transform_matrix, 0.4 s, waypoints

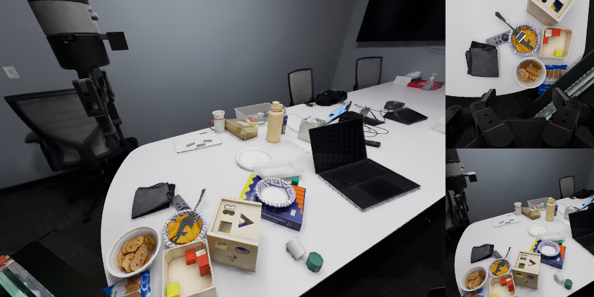R 332 -5 445, 0 0 -100, -69 -73 0, 75. Camera 122 -370 581, 76 37 -53, 42 -91 -4
matrix: 0.728 -0.686 0.003 0.332 -0.686 -0.728 -0.002 -0.005 0.003 0.000 -1.000 0.445; gripper: 0.075

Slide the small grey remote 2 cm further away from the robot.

matrix: 0.383 -0.924 0.002 0.402 -0.924 -0.383 0.002 -0.009 -0.001 -0.002 -1.000 0.331; gripper: 0.060
